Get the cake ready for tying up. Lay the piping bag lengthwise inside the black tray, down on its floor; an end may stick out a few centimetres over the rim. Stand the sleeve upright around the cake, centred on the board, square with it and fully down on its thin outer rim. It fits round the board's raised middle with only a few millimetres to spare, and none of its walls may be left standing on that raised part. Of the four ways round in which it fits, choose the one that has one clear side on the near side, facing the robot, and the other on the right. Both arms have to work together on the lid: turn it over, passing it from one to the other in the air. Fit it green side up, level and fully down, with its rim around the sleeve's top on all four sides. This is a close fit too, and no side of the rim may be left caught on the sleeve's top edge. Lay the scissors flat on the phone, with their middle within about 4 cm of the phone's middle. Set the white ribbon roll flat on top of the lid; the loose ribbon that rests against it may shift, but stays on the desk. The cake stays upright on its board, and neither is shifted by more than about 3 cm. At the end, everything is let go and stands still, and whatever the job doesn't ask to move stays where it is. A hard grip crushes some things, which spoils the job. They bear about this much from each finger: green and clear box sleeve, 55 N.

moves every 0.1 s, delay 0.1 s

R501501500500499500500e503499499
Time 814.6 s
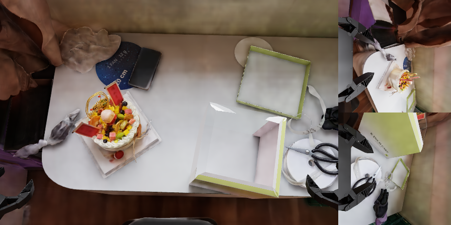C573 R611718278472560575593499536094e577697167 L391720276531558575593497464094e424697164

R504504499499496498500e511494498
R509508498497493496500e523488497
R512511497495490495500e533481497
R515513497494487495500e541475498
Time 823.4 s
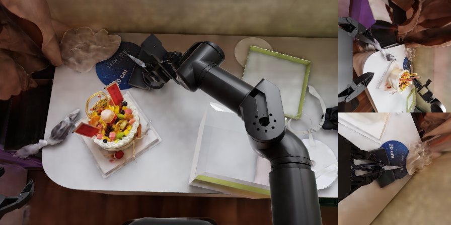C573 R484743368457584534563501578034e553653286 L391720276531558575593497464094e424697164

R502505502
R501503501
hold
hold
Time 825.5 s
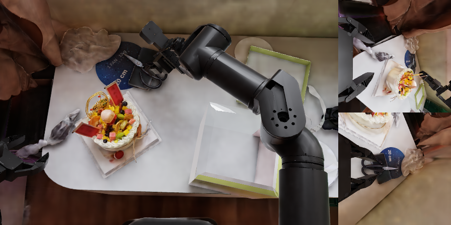C573 R486724366455585528555501584046e559642287 L399728299541567561583499444094e398694182

R530445488500485496500 L505505518498504502500
R532446485501486497500e535467493 L504504516499504501500
R537453480500486496500e539471490 L503503513499503501500
R538457475500486496500 L503503510499503501500
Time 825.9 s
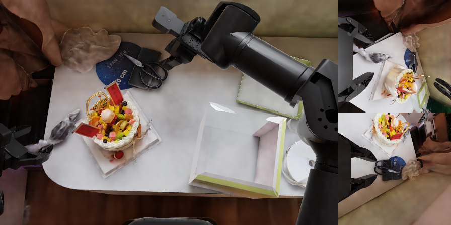C573 R499703359454587517535501594046e573627284 L402730306543570557580500440094e394694189

R541463471500487495506 L503503509
R544468469500488494506 L502503509499502501500
R544472467501488494507 L501501506
R544474466501488494500 L500500502
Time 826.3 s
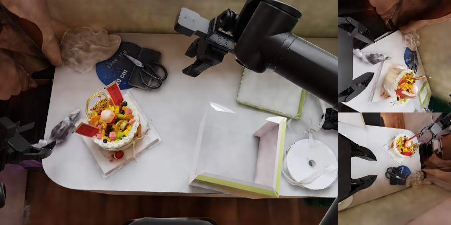C573 R516689346458590507517501598050e589616276 L403731309544571555578500437094e392693193

R543476466500489495505
R541477468501490495500
R532482476501492496500
R523486483501494497500
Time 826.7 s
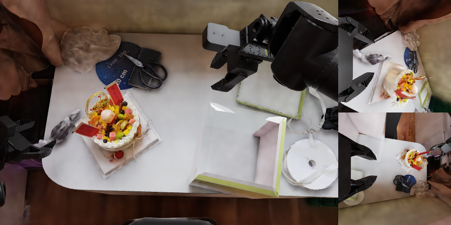C573 R532680331464593500502501600055e602610265 L403731309544571555578500437094e391693194

R512492493501497498500
R504496500
R500499501
R500499501
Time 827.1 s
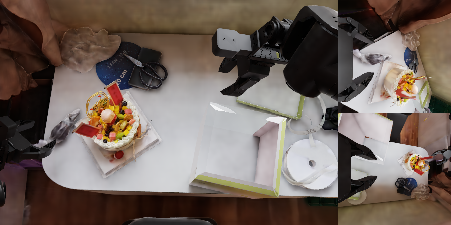C573 R536677328465594498499501600055e606609261 L403731309544571555578500437094e391693194

R501498502
R501498502
hold
hold
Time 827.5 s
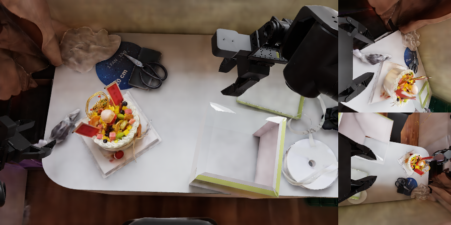C573 R536677328466594499498500600055e606609261 L403731309544571555578500437094e391693194

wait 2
L502506502
L504512504
L507521508500500500494
L509526510501499500494
L508527508500499499494
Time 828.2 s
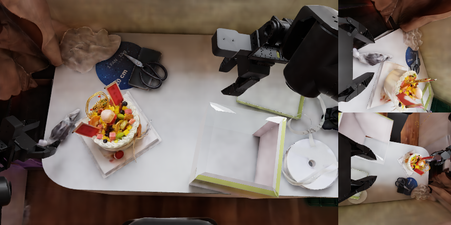C573 R536677328466594499498500600055e606609261 L404736311544571555578500437094e392694195

L506525506
L502518504
L501512502
L499505502501500500460
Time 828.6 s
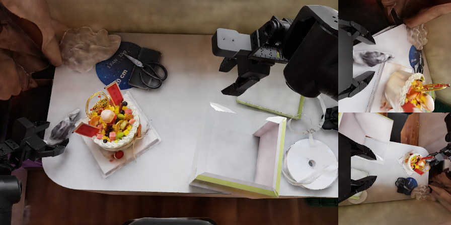C573 R536677328466594499498500600055e606609261 L407747313544571555578499438088e395697196

L499500501501500500460
L499499501500500500460
L499499501500500501460
L499499501500500501460
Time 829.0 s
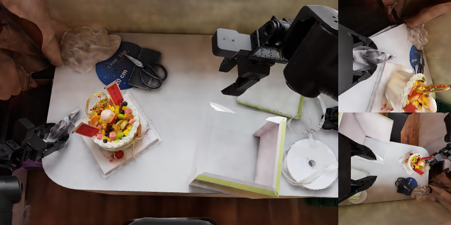C573 R536677328466594499498500600055e606609261 L407748313544571555578499438052e396697196

L499499501501500500460
L499499501501500500460
L499500500500500500460
L500495500
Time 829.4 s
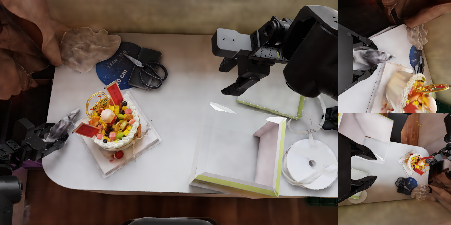C573 R536677328466594499498500600055e606609261 L407748313544571555578500438051e395697196

L500490500
L500483501
L500481500
L500482501
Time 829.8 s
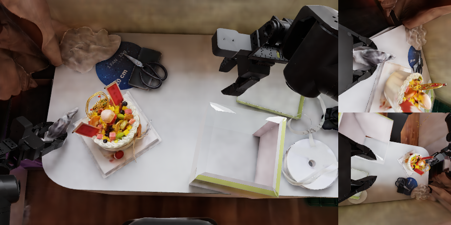C573 R536677328466594499498500600055e606609261 L407743313544571555578500438051e395697196

L501486500
L501492500
L500497501
hold
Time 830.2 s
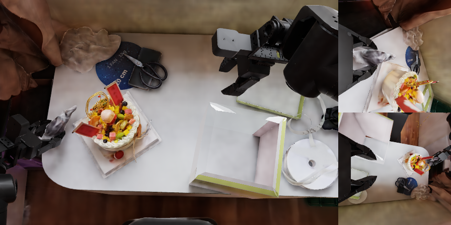C573 R536677328466594499498500600055e606609261 L407739313544571555578500438051e394696197

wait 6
L494497502499495501490
L487495505498490501490
L477490511497483502490
L468488514495477503490
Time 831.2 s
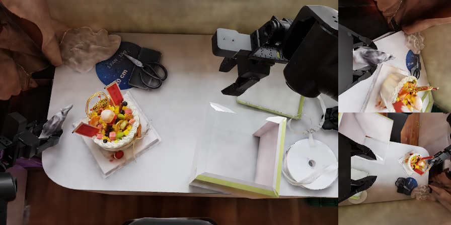C573 R536677328466594499498500600055e606609261 L403738314537573557584499446051e394696199

L464486518495475504490
L463488520495474504490
L459497526495473503490
L455505530495473503490
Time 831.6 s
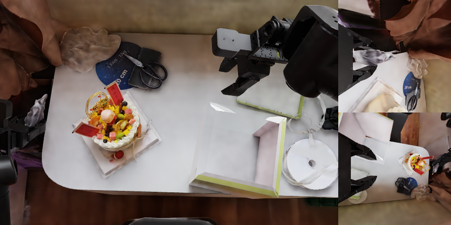C573 R536677328466594499498500600055e606609261 L389735320513579560597501477051e396699210

L460517531495478502490
L467525532496482501490
L482535526498490500490
L497540522
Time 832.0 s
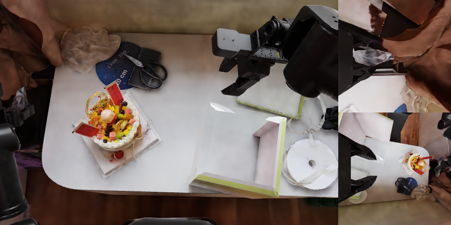C573 R536677328466594499498500600055e606609261 L371743334489583555599505512051e403701231

L500536511
L500528505
L499516502
L500510499
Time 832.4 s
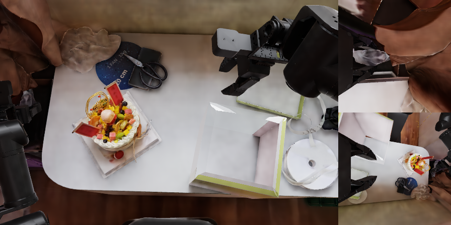C573 R536677328466594499498500600055e606609261 L371756339490583554599504513051e408702235

L499504500
L499503499
hold
hold
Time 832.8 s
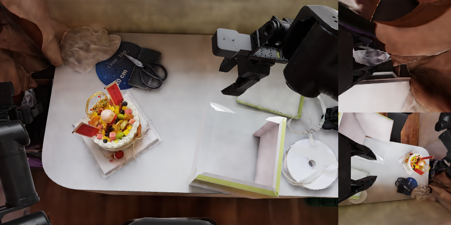C573 R536677328466594499498500600055e606609261 L371757339490583554599504513051e408702235

hold
R498500493501494498500 L499501499500499501521
R496499486501487495500 L500500499500500501521
R493498474502476492500 L500500499500500500518
R491498466503468490500 L500500499500500500508
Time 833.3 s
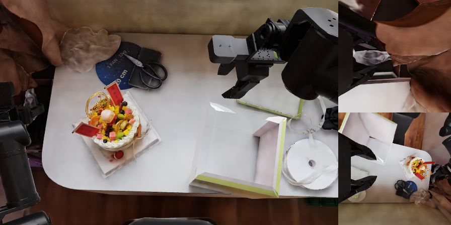C573 R536677324471596496484500599055e606608261 L371757339489583554599505513066e409702235

R493499460502464494500 L500492496
R496499459500462497500 L500484492
R500501461495465503500 L499471487
R498502463490467507500 L500463483
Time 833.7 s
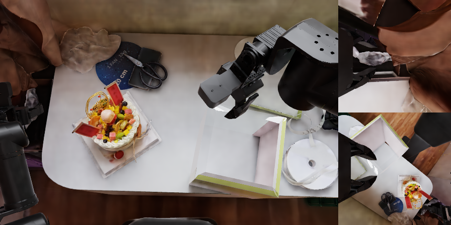C573 R533676308483597485436501577055e606608260 L371753337489584554599505513071e407702233

R495504469483472512500 L505459477503504499500
R488505471477476516500 L512460471505507498500
R486508475474480516500 L524476461509514497500
R485508477473482515500 L536488456514521496500
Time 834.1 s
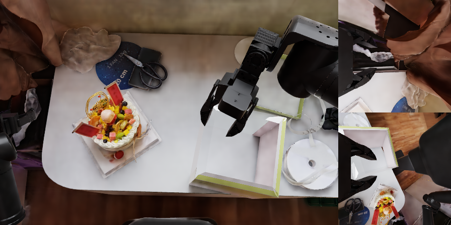C573 R530676295478587457412501548055e606616264 L373739328494582557600502508071e402701225

R488507484479487511500e476522523 L537500450514522495495
R491506490485492507500e480513515 L535503452513521495495
R496503495493496503500 L533504455512519495494
R499503499 L532503457512519495500
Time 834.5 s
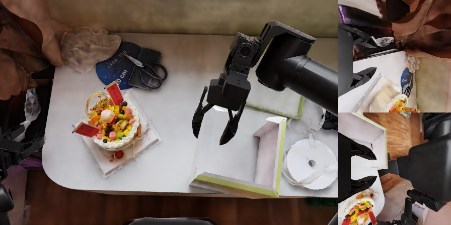C573 R524678288475564428404496529055e597626274 L391734309525564572596495471068e407703191

L532502458512519495500
Re496491500 L531504458511518494500
Re495489501 L532503460511518494500
L531502461512518495500
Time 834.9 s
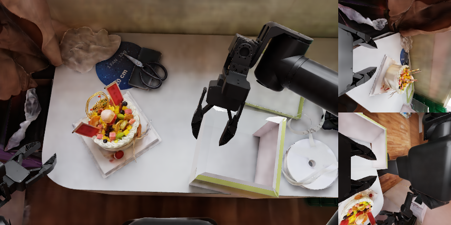C573 R524679288475564427404495529055e596626275 L405733293552547572582496443065e414700174

L525502468510515496495
L519503475507511496495e496491490
L511502488503506497500e492492493
Re496492500 L503504495
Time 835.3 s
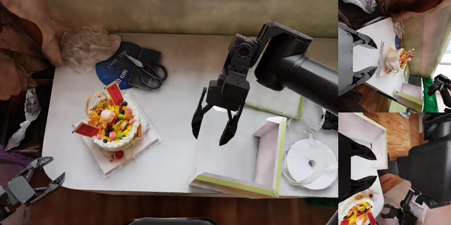C573 R524679288475564427404496528055e596625275 L414733281568534565569500428061e416698169

Re497493500
hold
hold
hold
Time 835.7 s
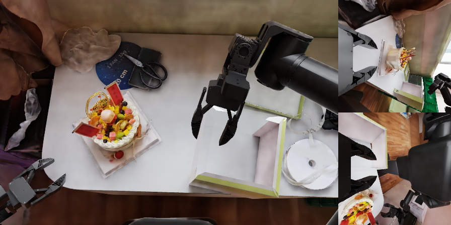C573 R524679288475564427404496528055e595623275 L414734280569534564568500427061e415697168

R499505499
R498509499
R499517499
R500524499
R500527498e492505505
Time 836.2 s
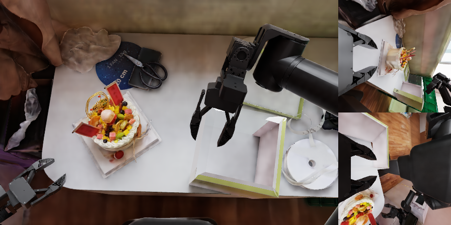C573 R524684288475564427404495529055e594625276 L414734280569534564568499427061e415697168

R500526499e490504506
R502520500
R501515500
R500508500500500500494
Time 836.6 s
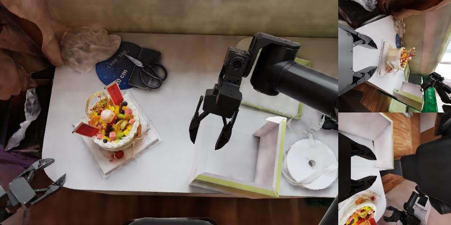C573 R524693287475564427404495529055e592627278 L414734280569534564568499427061e415697168

R500503499500500500494
R500500500500500500487
R501500499500500500487
R501500499500500500487
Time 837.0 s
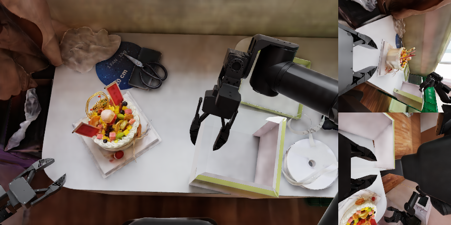C573 R524694287475564427404495529049e591628278 L414734280569534564568499427061e415697168

R500500499500500500487
R500500500500500500487
R500500500500500500487
R500500500500500500487
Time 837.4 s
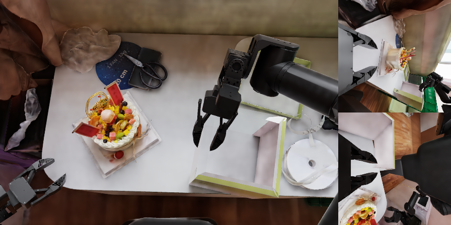C573 R524694287475564427404495529030e591628278 L414734280569534564568499427061e415697168

R500500500500500500487
R500500500500500500487
R500500500500500500488
R500500500500500500489
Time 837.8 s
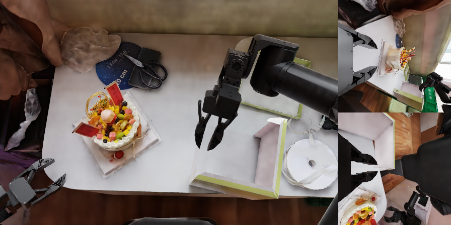C573 R524694287475564427404495529020e591628278 L414734280569534564568499427061e415697168

R500500500500500500494
R500500500500500500494
R500497500500500500494
R500493500500500500504
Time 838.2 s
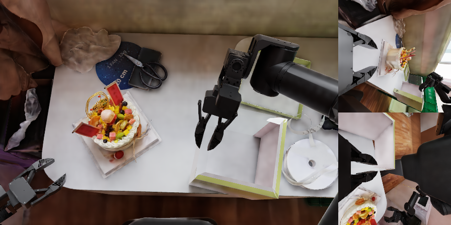C573 R524694287475564427404495529020e591628278 L414734280569534564568499427061e415697168

R500488500
R500486500e497486499
R499488500e495486499
R500491500
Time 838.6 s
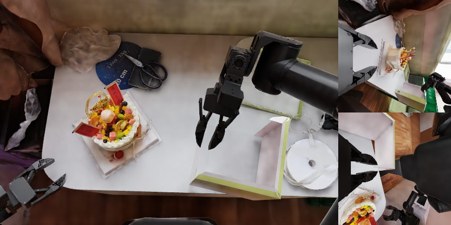C573 R524690287475564427404495529020e591625278 L414734280569534564568499427061e415697168

R500495500
hold
hold
hold
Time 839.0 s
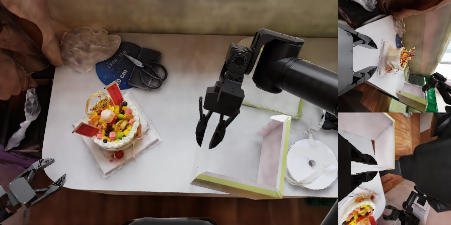C573 R524688287475564427404495529020e591622277 L414734280569534564568499427061e415697168

R501497506500505500500
R502495512500511500500
R505491522500520500500
R507489529500526500500
R511486532501529500500
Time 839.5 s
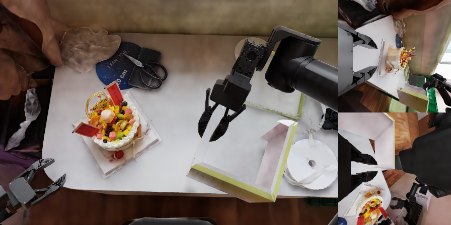C573 R524686292464564432410496544020e595621275 L414734280569534564568499427061e415697168

R512485532501530500500
R514482531500531500500
R516481529500531500500
R518479526501530500500
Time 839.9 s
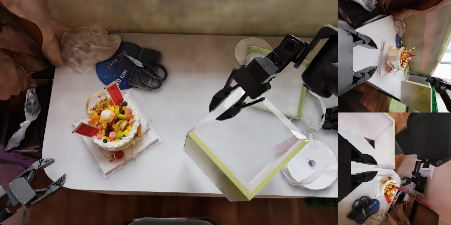C573 R530680306438564455439496579020e607616264 L414734280569534564568499427061e415697168

R520478523501530500500
R521476520501530501500
R522475517500530501500
R523473513500530500500
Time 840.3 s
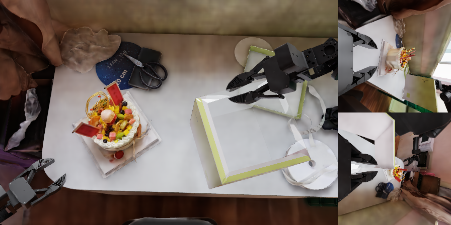C573 R539672317425565488481495598020e619613247 L414734280569534564568499427061e415697168

R523472510501529500500
R521471505502527501500
R520472502502526501500
R519472498501525500500
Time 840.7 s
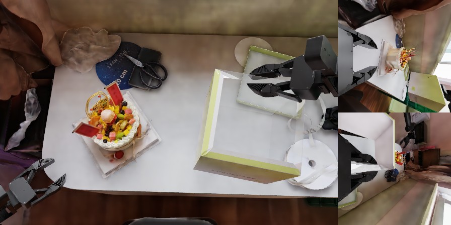C573 R551661322428565526530496595020e628618229 L414734280569534564568499427061e415697168

R519471496501525500500
R515471495502523500500
R510472494502521500500
R500477495502518500500
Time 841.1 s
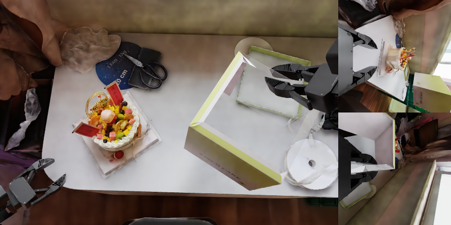C573 R558652321441565548560496580020e631625222 L414734280569534564568499427061e415697168

R493480497502515499500
R478484498501513499500
R466484500501513499500
R458492500500509499500
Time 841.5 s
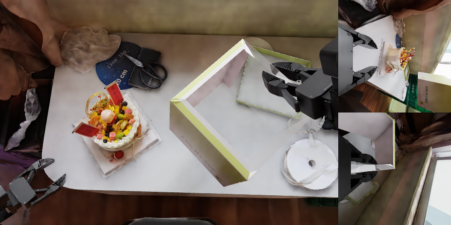C573 R552643319456564563579495561020e627613221 L414734280569534564568499427061e415697168

R453495501500506499500e473453511
R451498502500505499500
R449498503500503499500
R449500503
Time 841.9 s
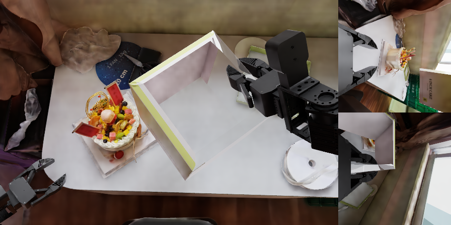C573 R532640321463564567585495552020e616594225 L414734280569534564568499427061e415697168

R449500504
R450500505500501499500
R450499506
R449499506
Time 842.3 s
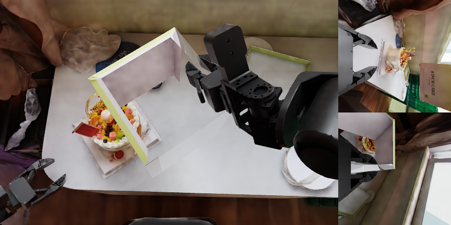C573 R514640323464565567586495551020e601581233 L414734280569534564568499427061e415697168

R448499507
R448499507
R448499506e460497524
R450498506e464503526
